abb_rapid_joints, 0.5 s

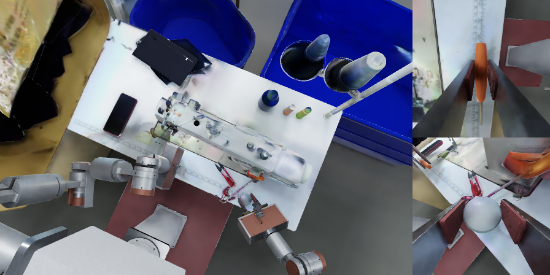R joints 91 -45 -106 -115 68 56 -15, 317 -261 60, 42 62 -67, 68 -70 -22, 45. L joints -101 -104 158 -108 -8 114 13, 312 24 52, 3 -19 -98, -100 -6 -2, 15. Camera 339 -88 1141, 12 6 -99, 42 -91 0
T_ROB_R: MoveAbsJ [91.4,-45.1,-105.7,-115.3,67.9,56.4,-15.3], vmax, fine, tool0;
T_ROB_R: g_MoveTo 45.0;
T_ROB_L: MoveAbsJ [-101.3,-104.1,158.2,-108.0,-8.5,113.8,13.4], vmax, fine, tool0;
T_ROB_L: g_MoveTo 15.4;

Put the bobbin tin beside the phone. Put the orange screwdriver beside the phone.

T_ROB_R: MoveAbsJ [108.2,-68.9,-111.9,-117.6,52.0,87.3,10.5], vmax, fine, tool0;
T_ROB_R: g_MoveTo 33.6;
T_ROB_L: MoveAbsJ [-97.8,-99.2,148.9,-118.1,1.2,125.8,2.4], vmax, fine, tool0;
T_ROB_L: g_MoveTo 10.4;
